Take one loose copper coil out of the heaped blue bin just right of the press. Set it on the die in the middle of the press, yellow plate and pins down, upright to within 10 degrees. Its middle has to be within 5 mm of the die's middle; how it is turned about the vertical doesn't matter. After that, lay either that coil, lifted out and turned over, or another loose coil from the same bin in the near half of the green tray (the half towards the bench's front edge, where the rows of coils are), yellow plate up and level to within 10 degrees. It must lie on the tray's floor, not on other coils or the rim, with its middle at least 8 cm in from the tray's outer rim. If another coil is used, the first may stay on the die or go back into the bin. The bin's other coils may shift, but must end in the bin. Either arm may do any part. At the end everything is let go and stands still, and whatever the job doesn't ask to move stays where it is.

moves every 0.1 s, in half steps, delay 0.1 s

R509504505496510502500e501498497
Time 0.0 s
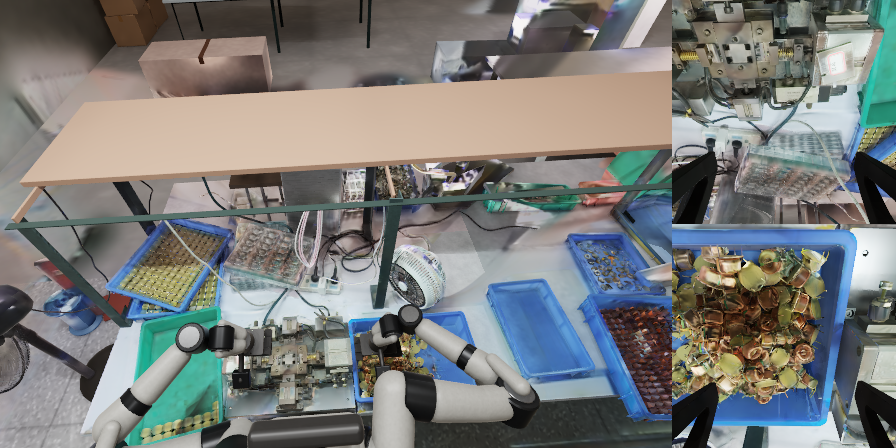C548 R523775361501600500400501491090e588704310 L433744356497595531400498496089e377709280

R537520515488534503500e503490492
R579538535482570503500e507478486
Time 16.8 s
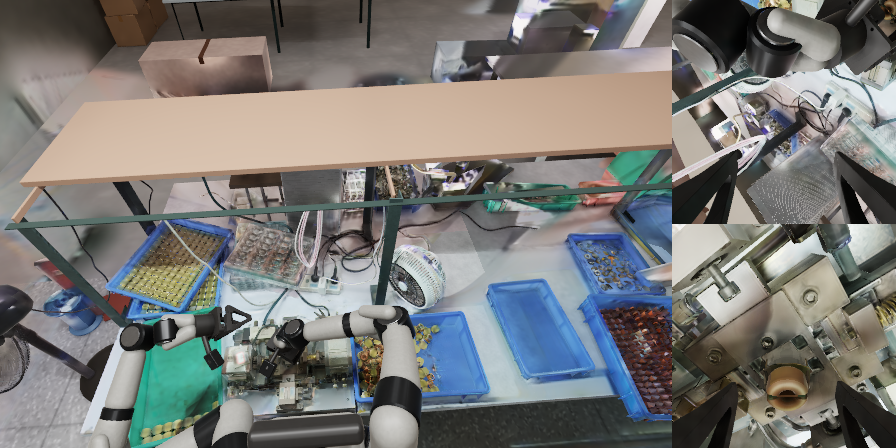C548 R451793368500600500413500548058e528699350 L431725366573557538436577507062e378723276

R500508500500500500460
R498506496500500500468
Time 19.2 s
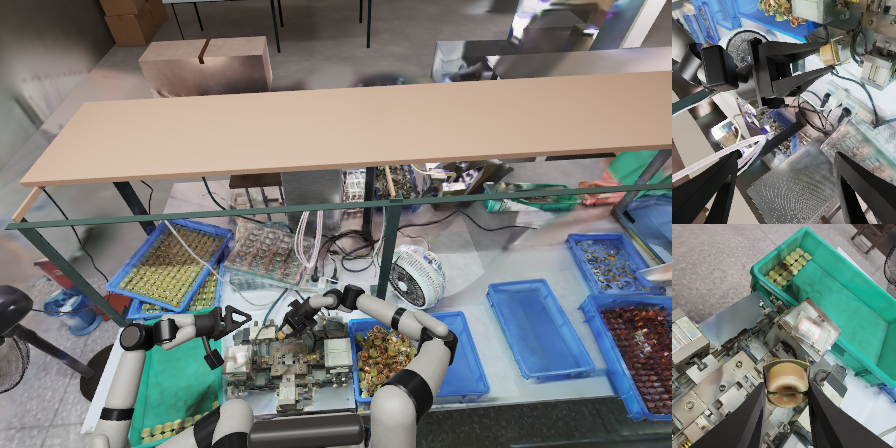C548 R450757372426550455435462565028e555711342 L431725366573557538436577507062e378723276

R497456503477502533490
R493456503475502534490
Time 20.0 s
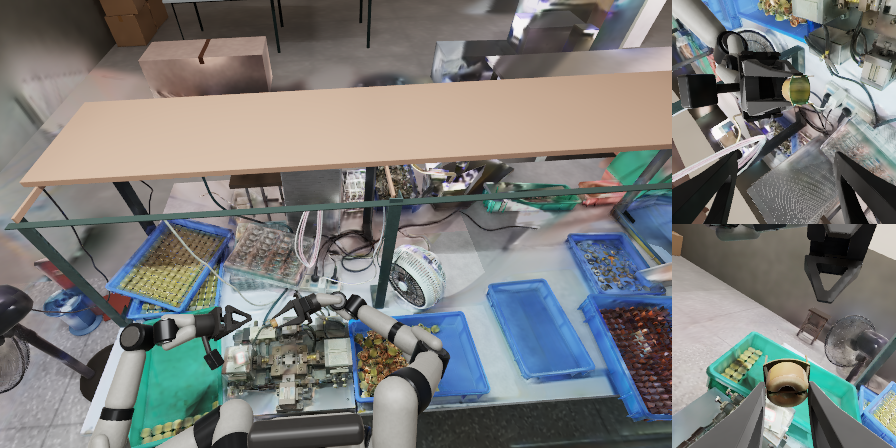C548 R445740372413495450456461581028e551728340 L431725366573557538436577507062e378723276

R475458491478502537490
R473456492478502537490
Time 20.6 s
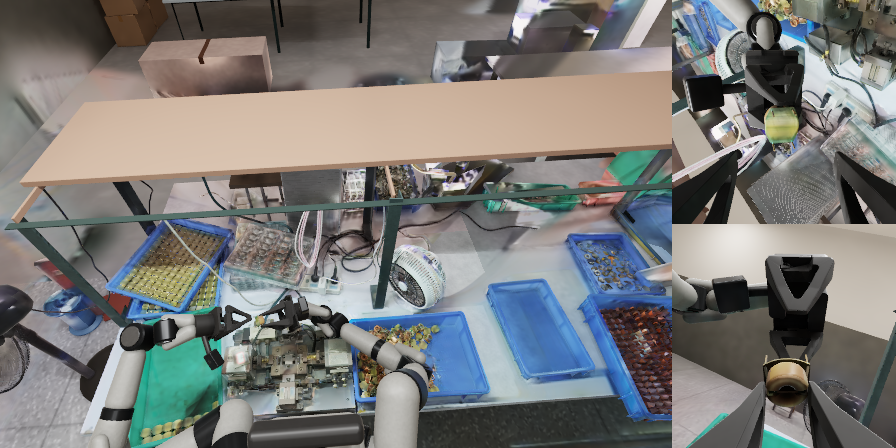C548 R437730369421457457470467589028e542741336 L431725366573557538436577507062e378723276

R474468489486502523490
R474474489496502510490
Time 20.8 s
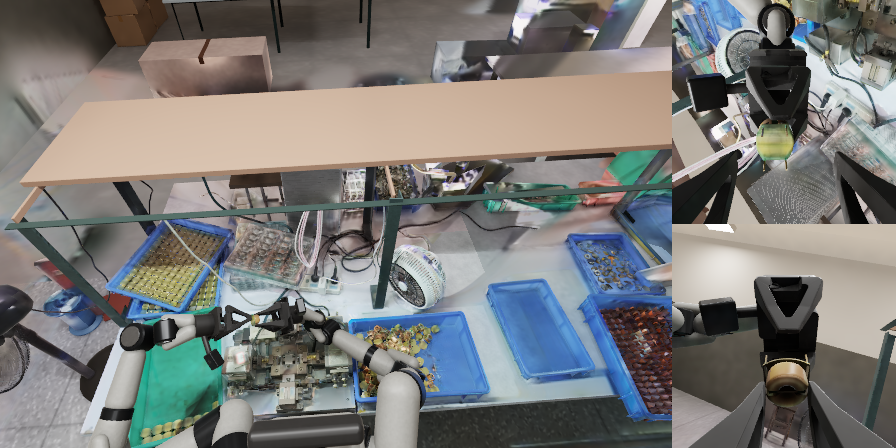C548 R434727367426444462474471592028e538745334 L431725366573557538436577507062e378723276

R482478492
R484478493
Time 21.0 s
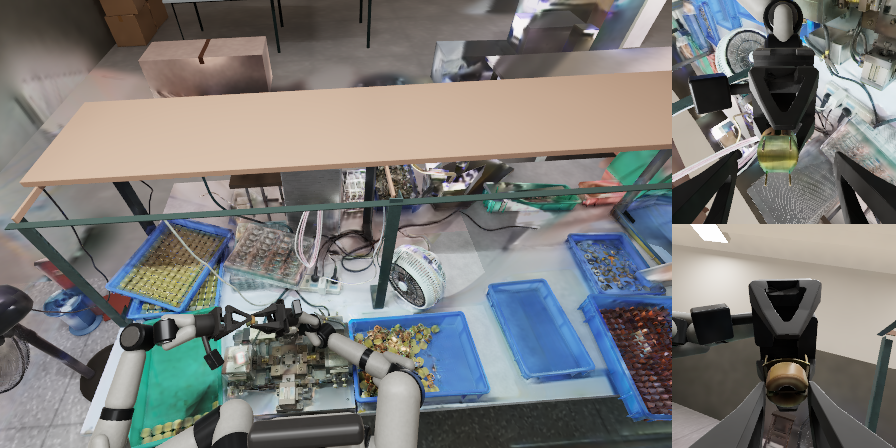C548 R432726367426443463475472593028e537746334 L431725366573557538436577507062e378723276

R492484497
R497492497
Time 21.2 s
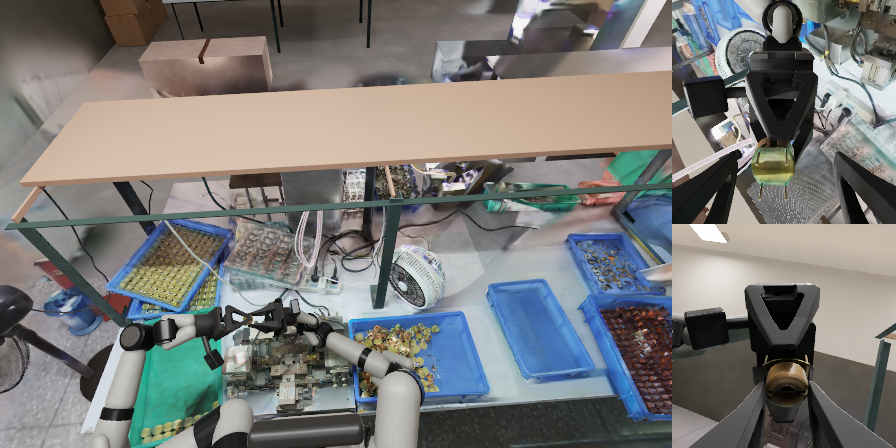C548 R431724367426443463476471593028e536746334 L431725366573557538436577507062e378723276

R499496498
hold
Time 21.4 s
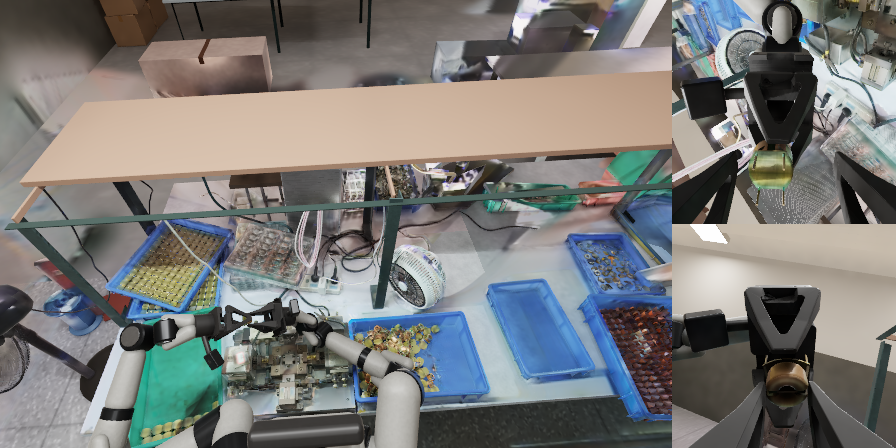C548 R431723367427443463476471592028e536745334 L431725366573557538436577507062e378723276

hold
hold
R500496500
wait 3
L506492500500500500483
L512484497500500500483
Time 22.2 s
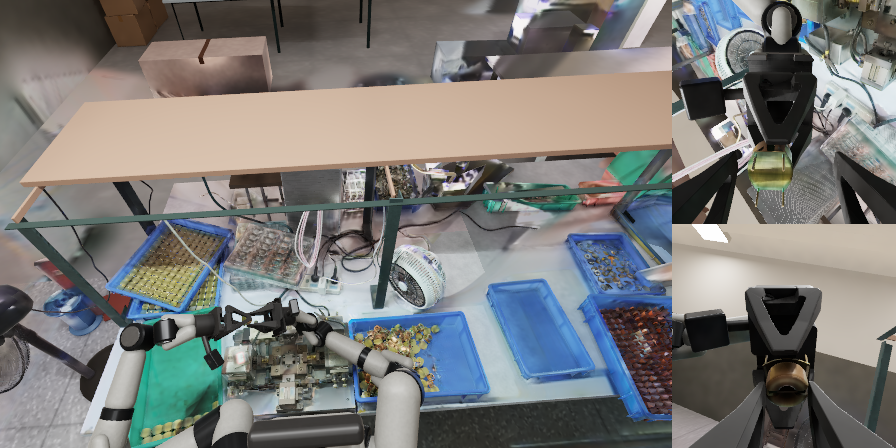C548 R431723366427443463476471592028e536745334 L431725366573557538436577507055e378723276

L511488495498502501462
L507496497499502503473
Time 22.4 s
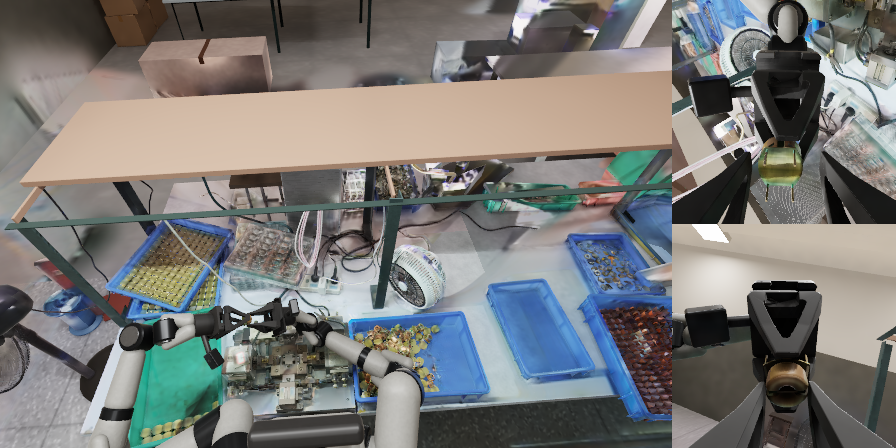C548 R431723366427443463476471592028e536745334 L432722366574556538437577508032e378723276

L504502498499500503485
L504500498501500502492
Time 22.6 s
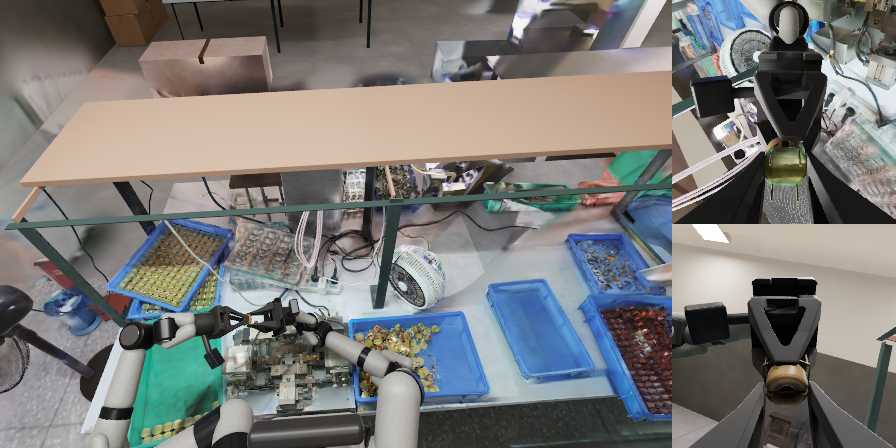C548 R431723366427443463476470592028e536745334 L432723366573557538437577507025e378723277

L504500498501500502492
L504500498499500503492
hold
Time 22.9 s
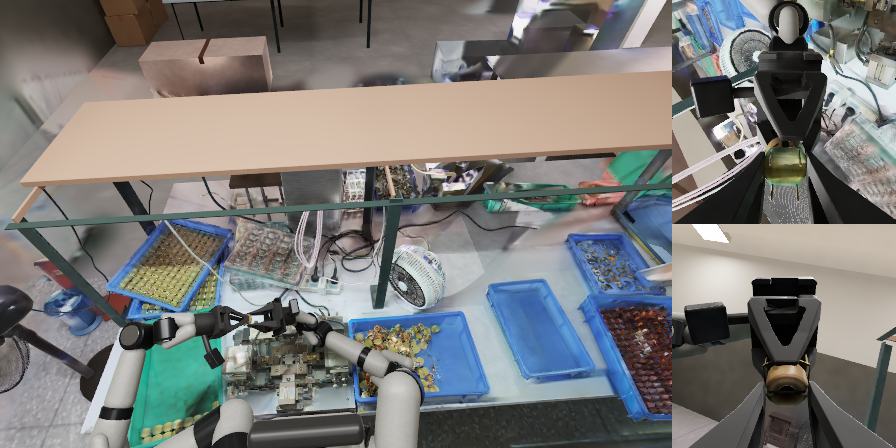C548 R431723367427443463476470592028e536745334 L432723366573557538436577507025e378723277

hold
hold
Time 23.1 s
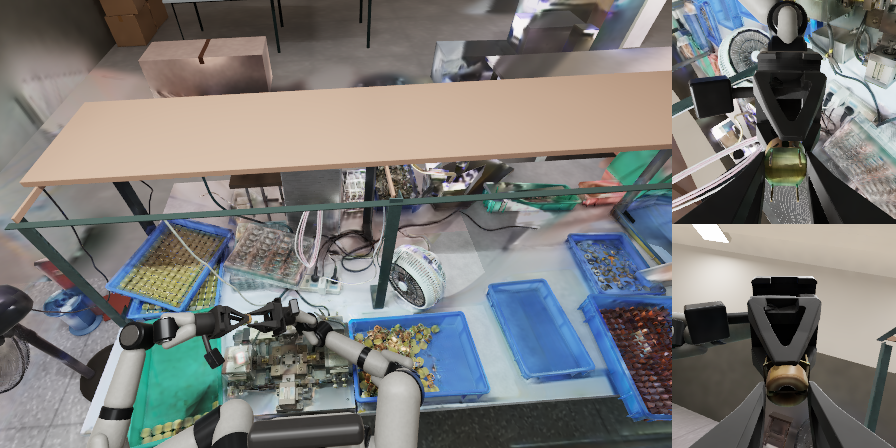C548 R431723366427443463476470592027e536745334 L432722366573557538436576507025e377723277

hold
hold
R500500500500500500540
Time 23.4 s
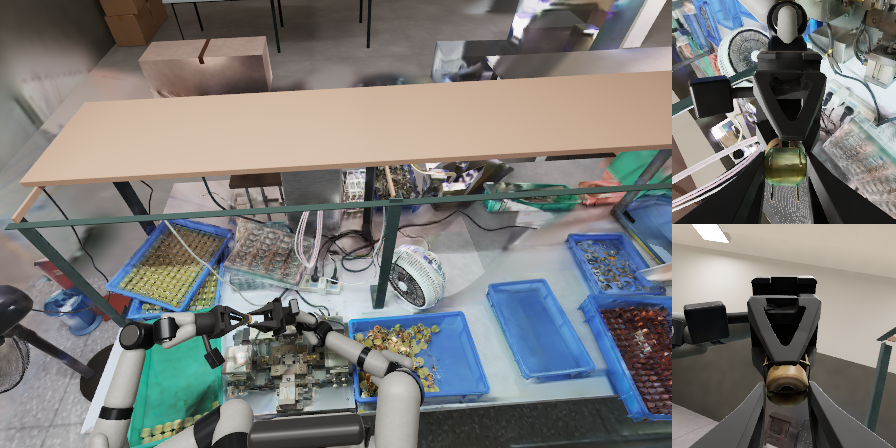C548 R431723367427443463476470592027e536745334 L432722366572557538436576507025e377722277

R500500500500500500540
R500502500500500500540
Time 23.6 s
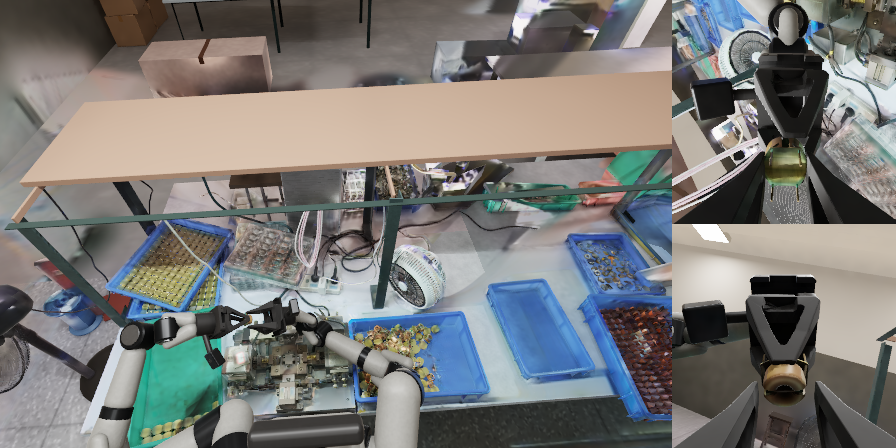C548 R431723367427443463476470592057e536745335 L433722365573558537436576508025e377722277

R500502500500500500533 L495500504
R500500500500500500521 L495500504
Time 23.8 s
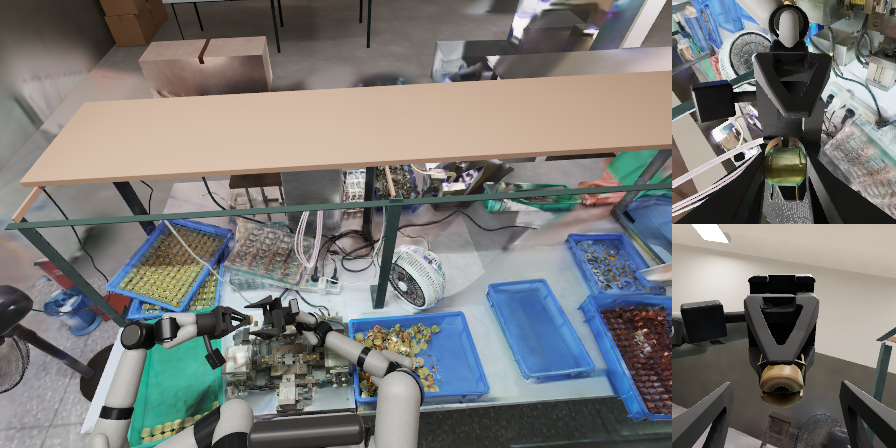C548 R431723367427443463476470592075e536745335 L433723365573558537436576508025e377722277

R500500500500500500509
hold
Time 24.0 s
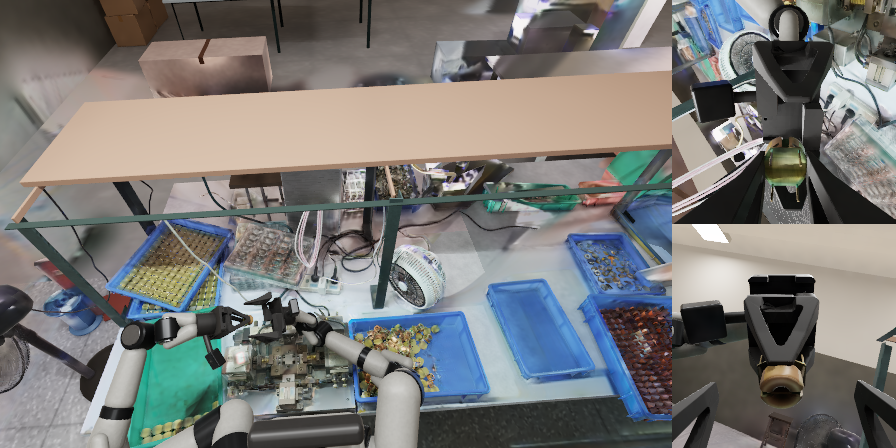C548 R431723367427443463476470592089e536745335 L433723365573558537436576508025e377722277

hold
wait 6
L482522514494492500490e499502498
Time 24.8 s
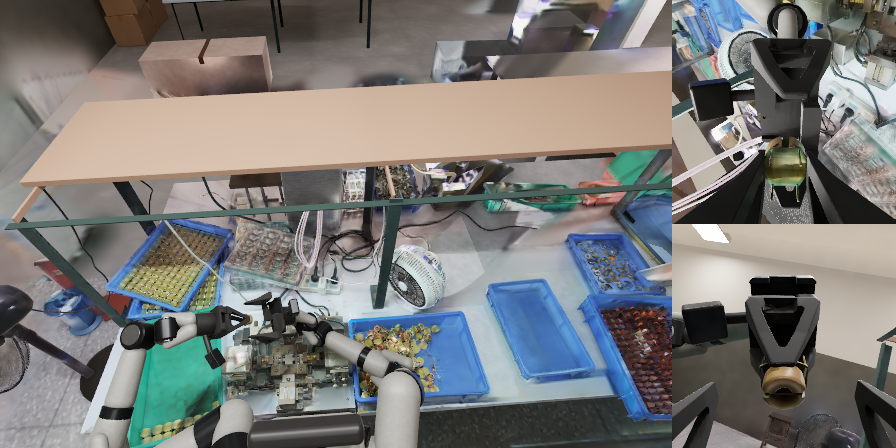C548 R431723366427443463476470592090e536745335 L432723366573558538436576507025e377722277

L435580546478470505490e498504496
L368668574456442514490e500504494
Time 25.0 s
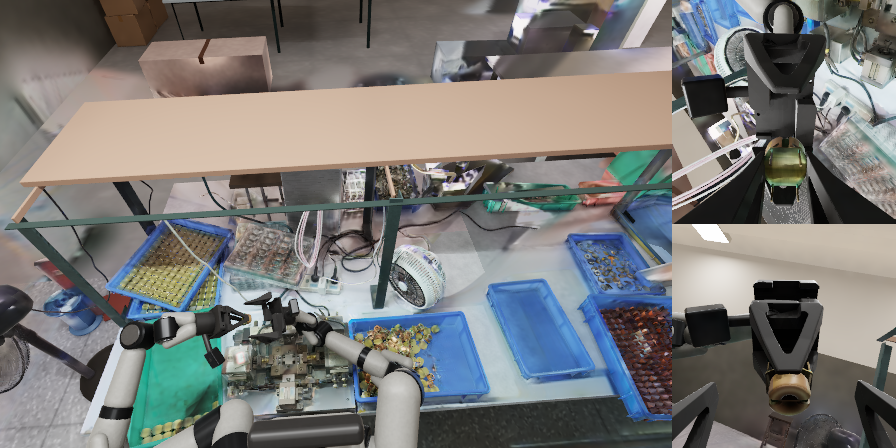C548 R431723366427443463476470592090e536745335 L429725368570559539435576502025e377722277

L305758556433422527490e498506490
L371680518454450519490e499506492
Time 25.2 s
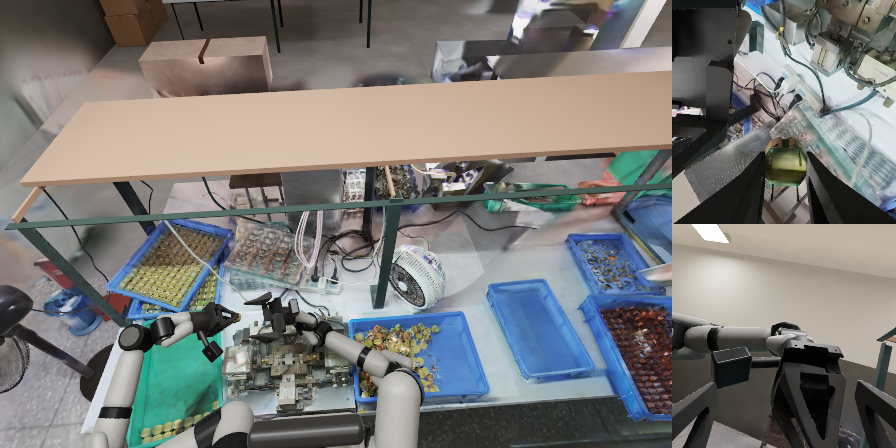C548 R431723366427443463476470592090e536745335 L413744376556570543433570474025e377723276

L355700469450450525490e501506491
L307746419434440540490e500502494
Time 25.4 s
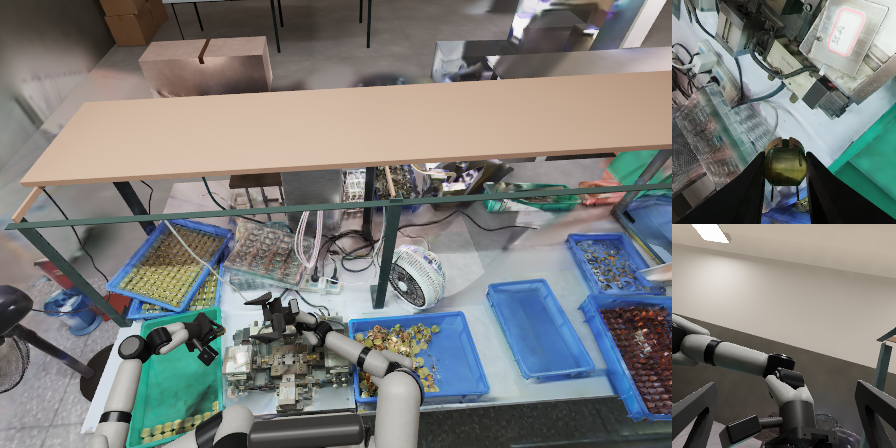C548 R431723366427443463476470592090e536745335 L399765377542582539436557449025e377723275

L344702421446452531490e500504494
L377678373447466528490e502510488
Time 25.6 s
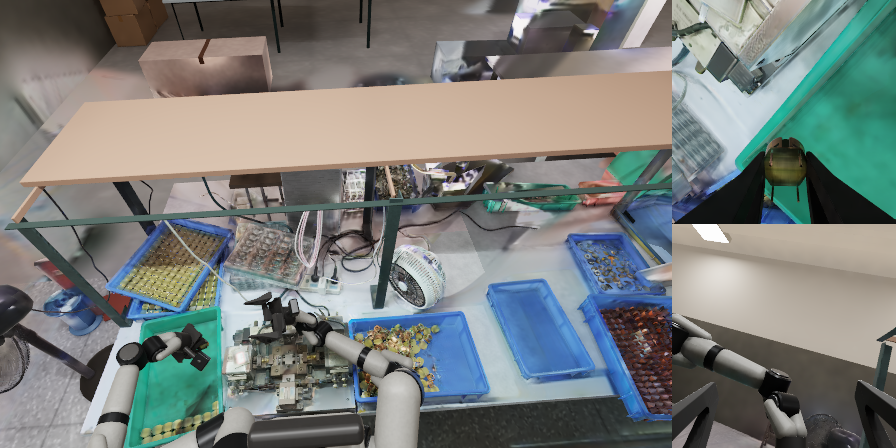C548 R431723366427443463476470592090e536745335 L374797364519596520446528420025e377723275

L373634379454470536490e499500498
L373616381458470535490e499500498
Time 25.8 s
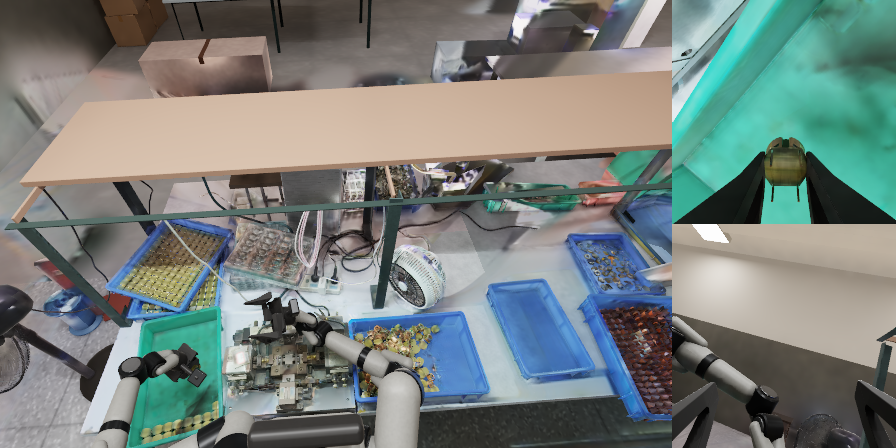C548 R431723366427443463476470592090e536745335 L367803359511599513449517416025e377724274

L461560427478490509490e502506495
L502512484
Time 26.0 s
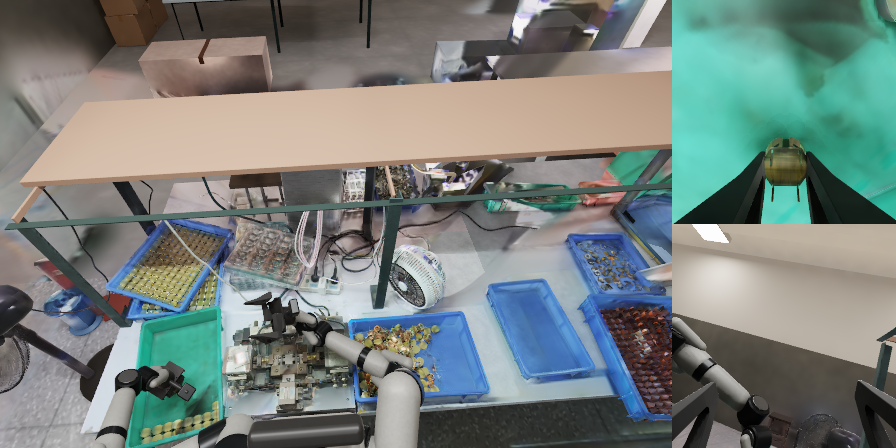C548 R431723366427443463476470592090e536745335 L356815346501600500457500410025e377724273

L499488513
L500492511
